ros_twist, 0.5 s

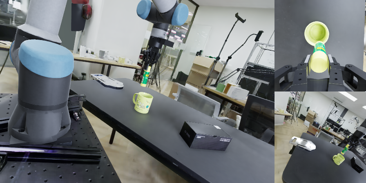R 492 211 230, 0 0 -100, -96 -28 0, 28. Camera -49 -440 349, 59 75 -30, 80 -53 27

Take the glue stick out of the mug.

twist: {linear: {x: -0.016, y: 0.021, z: 0.015}, angular: {x: 0.00, y: 0.00, z: -0.02}}
gripper: {position: 0.000}
